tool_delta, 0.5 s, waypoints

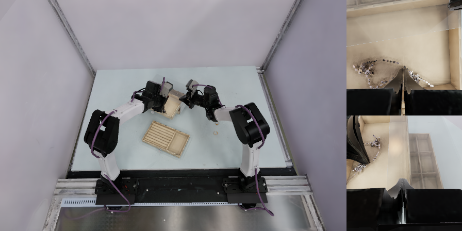R 16 850 615, -85 18 50, 50 -3 87, 0. L -85 883 583, 40 76 52, 80 0 -60, 0. Camera 972, -3 86 51, 100 3 0

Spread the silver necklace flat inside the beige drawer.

R491496500501498502500 L517490483497506507500
